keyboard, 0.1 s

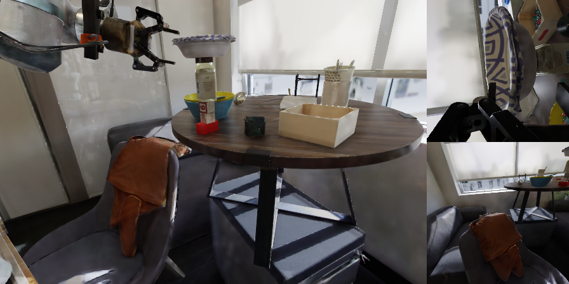R -94 -35 570, 97 25 -1, -25 97 0, 66. Camera 186, -2 36 93, 100 5 0

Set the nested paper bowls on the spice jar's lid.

> a5 r1 x1
